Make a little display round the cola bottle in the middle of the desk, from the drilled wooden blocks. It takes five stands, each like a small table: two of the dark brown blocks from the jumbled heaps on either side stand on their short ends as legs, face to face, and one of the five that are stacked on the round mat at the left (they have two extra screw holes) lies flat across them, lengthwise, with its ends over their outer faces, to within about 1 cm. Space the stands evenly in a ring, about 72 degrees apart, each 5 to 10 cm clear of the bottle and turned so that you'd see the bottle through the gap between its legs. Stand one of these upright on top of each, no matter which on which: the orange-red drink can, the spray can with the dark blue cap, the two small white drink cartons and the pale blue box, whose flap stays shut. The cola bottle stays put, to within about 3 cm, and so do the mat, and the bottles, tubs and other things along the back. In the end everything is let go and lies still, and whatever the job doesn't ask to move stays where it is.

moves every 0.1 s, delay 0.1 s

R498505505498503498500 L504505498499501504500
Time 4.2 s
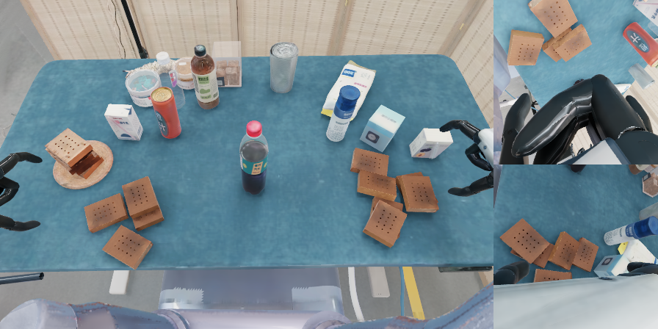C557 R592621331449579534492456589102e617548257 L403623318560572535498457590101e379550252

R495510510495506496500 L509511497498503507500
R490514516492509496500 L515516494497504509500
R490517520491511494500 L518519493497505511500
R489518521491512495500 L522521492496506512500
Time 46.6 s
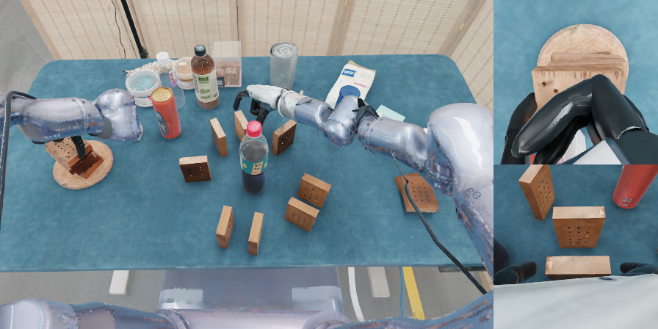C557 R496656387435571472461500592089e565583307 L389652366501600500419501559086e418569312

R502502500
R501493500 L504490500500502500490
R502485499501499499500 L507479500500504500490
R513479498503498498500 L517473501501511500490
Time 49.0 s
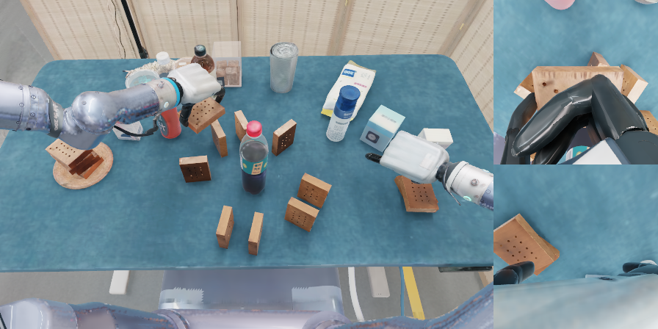C557 R583650346510596527415494552093e614575253 L473636377499600498574502568086e408551308

R540508473512496489500e492517475 L529509511501520500490
R532510478510497491500 L525511509500516499490
R522512482506497495500 L520514506500513499490
R511512490504498497500 L515516503500509499490
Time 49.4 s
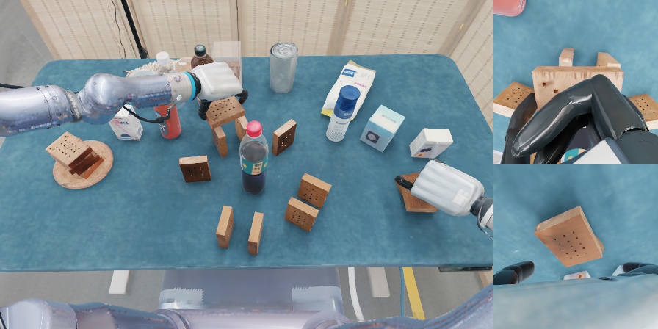C557 R599655335522587544411499546093e612581245 L484641383498600501590502544086e410568308

R505513496 L511517501499506499490
R499507500 L506510501
L503502500
L500498501
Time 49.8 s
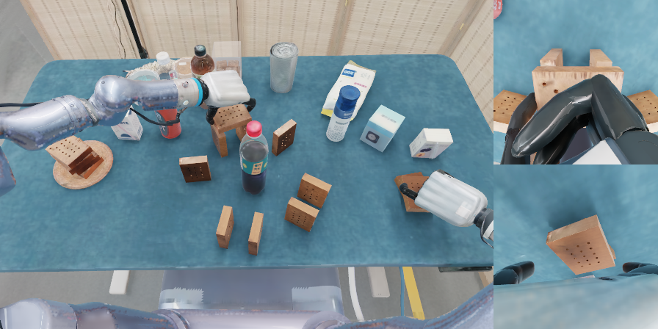C557 R600658334523586545411500546093e610584246 L487646383499600499592501539086e413576307

L500497502
L500497502
L500498502
L500498502
L499499502
L499499501
hold
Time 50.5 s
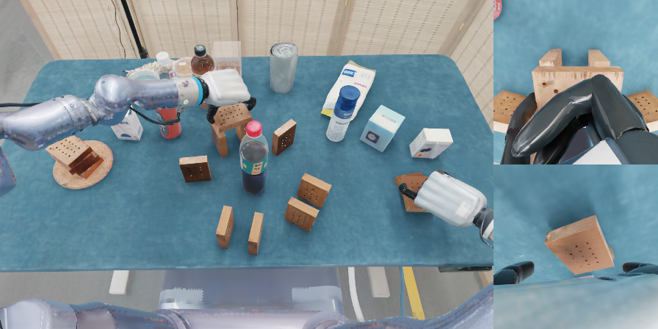C557 R600658334523586545411500546093e610585246 L487645383499600500592501539086e413577307

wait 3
R500509500 L500506499
R500519500 L500511498
R499521500 L500512498
R498516500 L501510499
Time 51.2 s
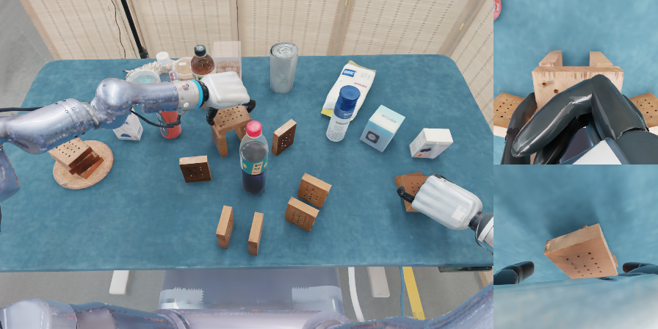C557 R600664334523586545411500546093e608588249 L486648383499600500592501539086e414579306

R499511500 L501507499
R499509500 L501506498
R500504501500499500460 L501504499499499499519
R499501500500499500460 L500502500499499499519
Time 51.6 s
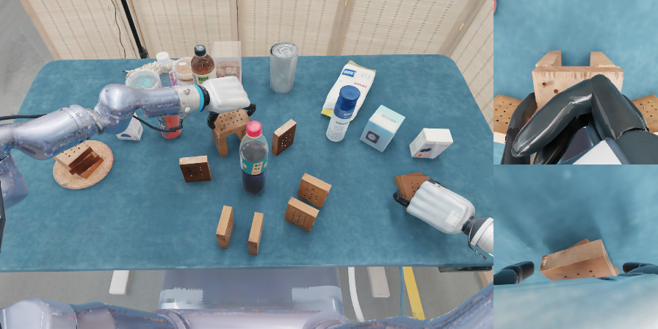C557 R600667334523586545411500546084e606592252 L487650383499600500592501539086e415581306

R500500500500500500460 L500500500500500499515
R500500500500500500460 L500500500500500500505
R501500500500501500460 L501502499
R501500500500501500460
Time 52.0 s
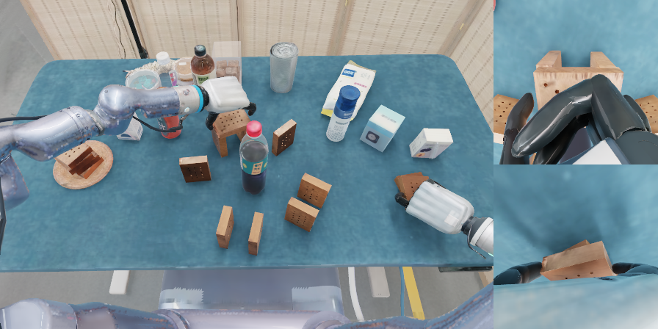C557 R600668334523586545411500545074e606592253 L486651383499600499592501540096e415581305

hold
R500492500 L500495500
R499484501499502501490 L500489500
R496479505497506505490 L496485501500499500500
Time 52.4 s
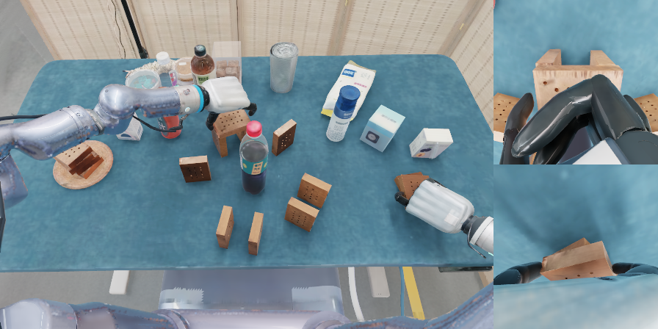C557 R599666334523587544411500546074e607590250 L487649382500600499592501540096e414580306

R493477508495510508490 L493484502501497500500
R489480510495512510490 L487484504501495499500
R489486510494513511490 L482485504500494499500
R489489510493513512490 L477489505499492499500
